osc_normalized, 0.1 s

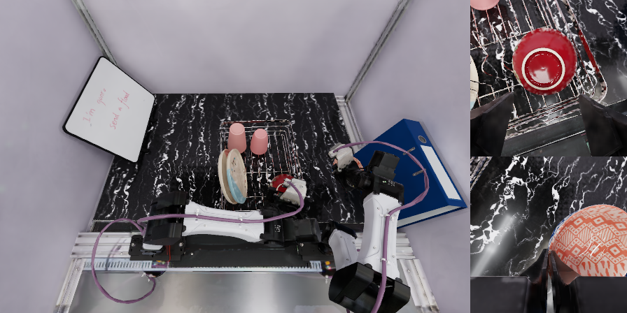R 214 -347 143, 66 22 -72, 54 -80 25, 4. L 124 -148 147, 85 -28 -45, -31 -95 2, 77. Camera -120 11 854, 51 1 -86, 0 -100 -1

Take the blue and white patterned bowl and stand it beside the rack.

[-0.014, -0.006, -0.059, -0.025, 0.017, 0.016, 1.00, 0.000, 0.006, -0.012, 0.008, 0.002, -0.003, -0.80]
